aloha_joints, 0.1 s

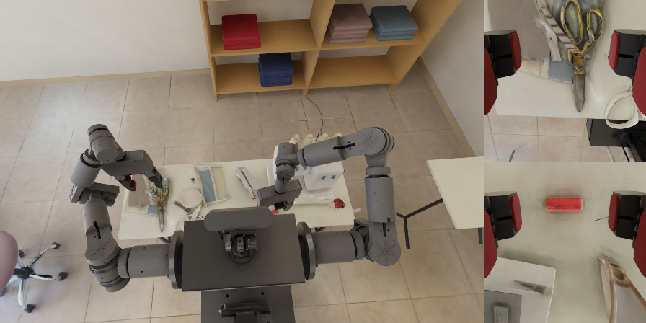R joints 25 90 137 98 -64 48 -114, 245 -164 59, 0 0 -100, -19 98 0, 106. L joints -149 -61 125 -111 -73 134 -65, 382 437 151, 0 0 -100, 0 -100 0, 106. Camera -104 -7 1280, 46 -2 -89, -7 -100 -2
[-2.601, -1.067, 2.184, -1.940, -1.272, 2.331, -1.133, 1.00, 0.437, 1.569, 2.398, 1.710, -1.113, 0.846, -1.983, 1.00]

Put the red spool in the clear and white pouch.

[-2.604, -1.074, 2.188, -1.936, -1.269, 2.330, -1.136, 1.00, 0.423, 1.563, 2.411, 1.709, -1.133, 0.857, -1.969, 1.00]
